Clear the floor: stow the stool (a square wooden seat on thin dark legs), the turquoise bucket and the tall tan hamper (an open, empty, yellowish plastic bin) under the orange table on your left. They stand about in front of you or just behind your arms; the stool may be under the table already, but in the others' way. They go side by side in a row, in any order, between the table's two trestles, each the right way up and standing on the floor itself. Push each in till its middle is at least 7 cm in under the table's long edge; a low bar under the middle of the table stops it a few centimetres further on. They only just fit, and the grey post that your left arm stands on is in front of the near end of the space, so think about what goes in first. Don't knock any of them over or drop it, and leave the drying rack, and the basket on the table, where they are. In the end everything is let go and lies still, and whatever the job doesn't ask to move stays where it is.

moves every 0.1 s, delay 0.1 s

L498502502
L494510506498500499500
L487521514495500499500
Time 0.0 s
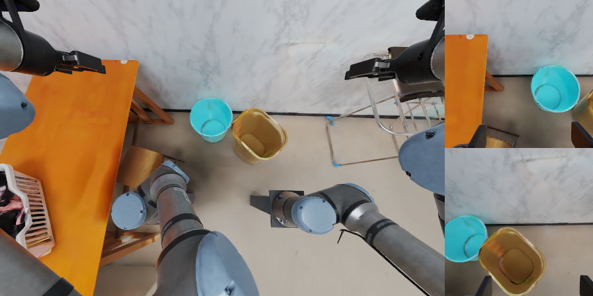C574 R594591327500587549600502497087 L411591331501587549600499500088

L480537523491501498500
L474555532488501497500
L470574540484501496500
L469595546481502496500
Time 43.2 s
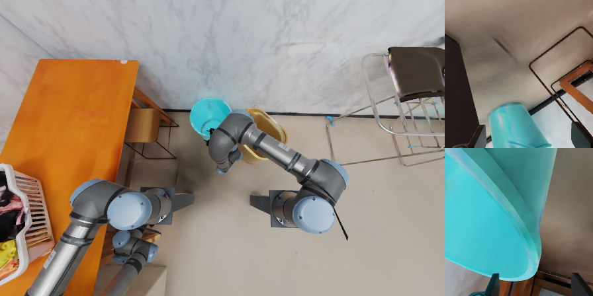C574 R468795360440565545474538411074 L380789226514566574420463548087

R491511509
R492510508
R493509508
R493509507
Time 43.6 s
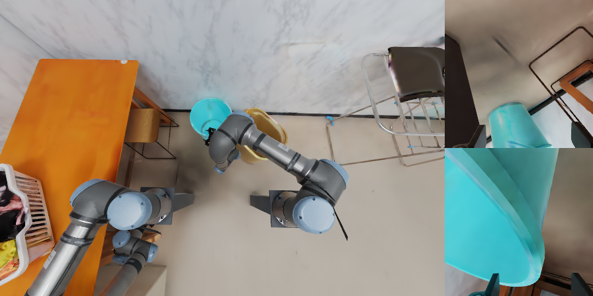C574 R465797362439565545474538411074 L380789226514566574420463548087

R494508507
R494508506
R495507505
R495506505
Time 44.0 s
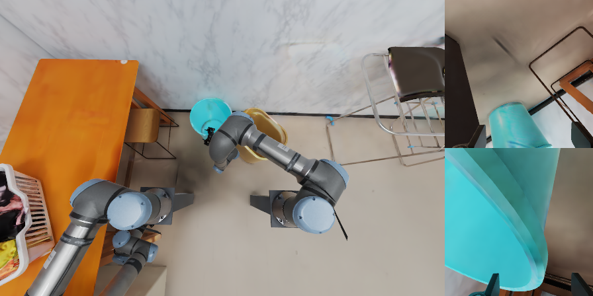C574 R464799363439565545474538411074 L380789226514566574420463548087

R496506504
R497505504
R497505504
R498504504
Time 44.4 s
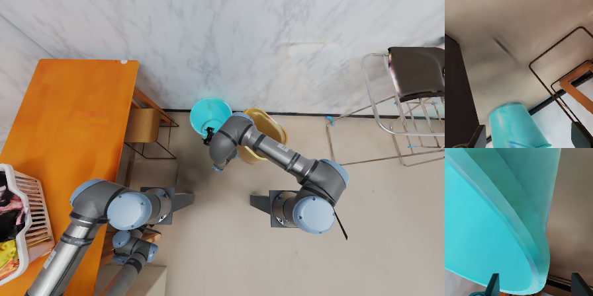C574 R463800364439565545474538411074 L380789226514566574420463548087

R498504503
R498503503
R498503503
R498503503
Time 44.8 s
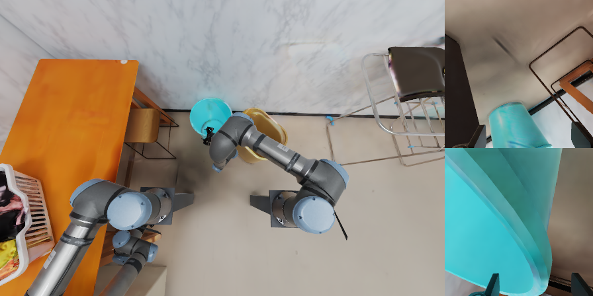C574 R462801365439565545474538411074 L380789226514566574420463548087

R498503502
R499503502
R499503502
R499503502
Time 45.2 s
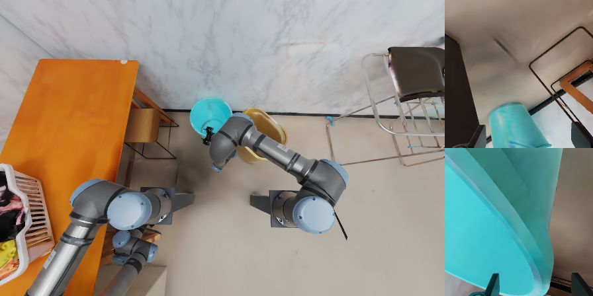C574 R461802365439565545474538411074 L380789226514566574420463548087

R499504503
R498504503
R499503502
R499502502500500500460
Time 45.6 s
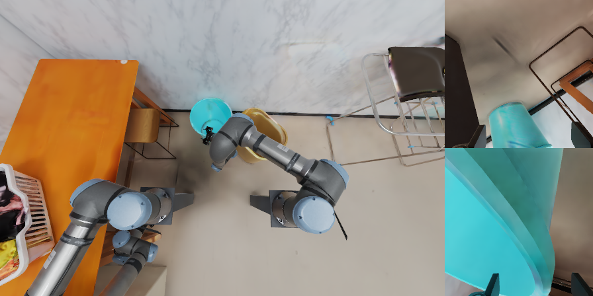C574 R461802366440565545474538411074 L380789226514566574420463548087

R500502501500500500460
R500501501500500500460
hold
R501501500500500500460
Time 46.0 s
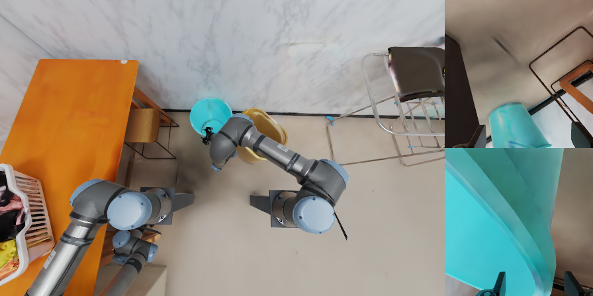C574 R460803366439565545474538411047 L380789226514566574420463548087

R501501500500500500460
R501500500500500500466
R501500500500500500466
R501500500500500500474
